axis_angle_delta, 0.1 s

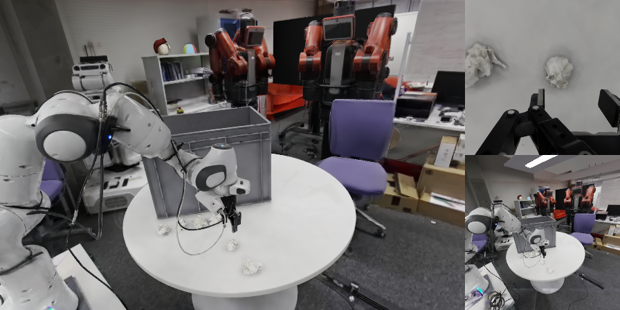R 577 -200 109, 0 1 -100, 17 98 1, 62. Camera 63 -768 745, 64 65 -40, 69 -72 -7

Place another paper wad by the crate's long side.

position: 0.0 -0.4 -0.5; rotation: -0.70 -0.05 0.72 0.5; gripper: 6.2
